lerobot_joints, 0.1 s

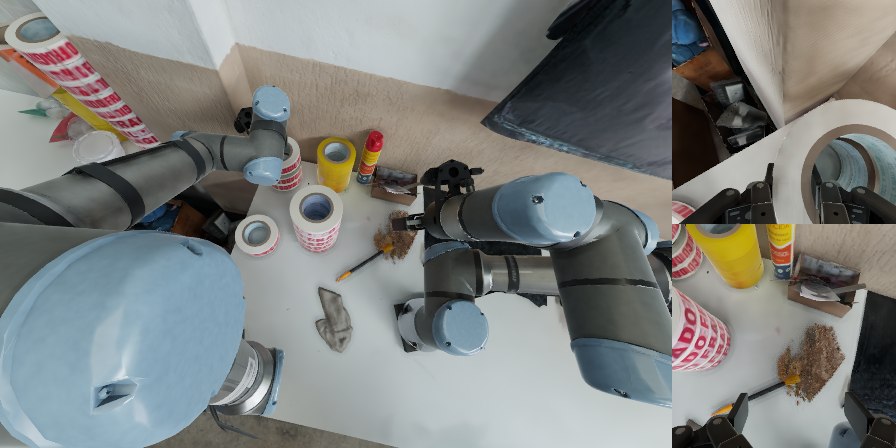R joints -17 -29 -132 -102 71 72, 249 -247 270, 34 0 -94, 0 -100 0, 87. L joints -102 -107 -108 -42 105 -50, 575 123 129, 27 22 -94, 64 -77 0, 34. Camera 77 7 751, 37 -12 -92, -15 -99 7
{"right_j1.pos": -16.6, "right_j2.pos": -29.1, "right_j3.pos": -132.5, "right_j4.pos": -102.3, "right_j5.pos": 71.0, "right_j6.pos": 71.8, "right_grip.pos": 100, "left_j1.pos": -101.7, "left_j2.pos": -107.2, "left_j3.pos": -108.5, "left_j4.pos": -41.6, "left_j5.pos": 105.4, "left_j6.pos": -50.2, "left_grip.pos": 39}

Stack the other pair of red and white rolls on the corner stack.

{"right_j1.pos": -16.6, "right_j2.pos": -29.1, "right_j3.pos": -132.5, "right_j4.pos": -102.3, "right_j5.pos": 71.0, "right_j6.pos": 71.8, "right_grip.pos": 100, "left_j1.pos": -101.6, "left_j2.pos": -108.5, "left_j3.pos": -109.6, "left_j4.pos": -39.1, "left_j5.pos": 105.3, "left_j6.pos": -50.2, "left_grip.pos": 0}
